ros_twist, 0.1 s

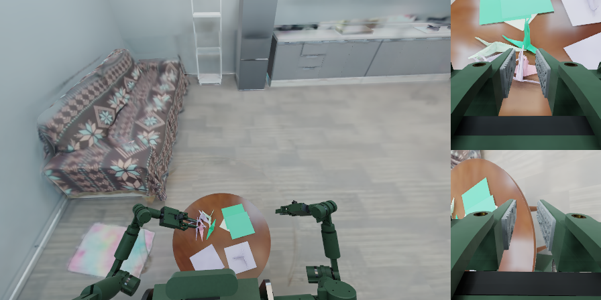R 513 -407 127, 37 44 -82, -8 -86 -50, 25. L 477 101 107, 7 -70 -71, -100 -7 -3, 24. Camera -62 -45 1274, 69 -4 -72, -6 -100 0

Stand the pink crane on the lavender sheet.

right_twist: {linear: {x: 0.000, y: 0.000, z: 0.000}, angular: {x: 0.00, y: 0.00, z: 0.00}}
right_gripper: {position: 0.026}
left_twist: {linear: {x: -0.002, y: -0.011, z: -0.056}, angular: {x: 0.00, y: 0.00, z: 0.00}}
left_gripper: {position: 0.026}
